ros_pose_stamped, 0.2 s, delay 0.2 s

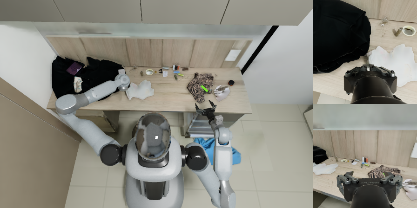R 415 -329 201, 92 25 -28, 27 -96 2, 101. L 578 256 108, 40 14 -91, 20 -98 -6, 9. Camera -154 -16 1257, 46 1 -89, 2 -100 0
right_pose: {position: {x: 0.4150, y: -0.3290, z: 0.2015}, orientation: {x: -0.793, y: -0.113, z: -0.594, w: 0.075}}
right_gripper: {position: 0.1010}
left_pose: {position: {x: 0.5776, y: 0.2557, z: 0.1080}, orientation: {x: -0.972, y: -0.090, z: -0.211, w: 0.052}}
left_gripper: {position: 0.0090}

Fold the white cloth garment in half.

left_pose: {position: {x: 0.6025, y: 0.1794, z: 0.1448}, orientation: {x: -0.970, y: -0.071, z: -0.221, w: 0.067}}
left_gripper: {position: 0.0000}
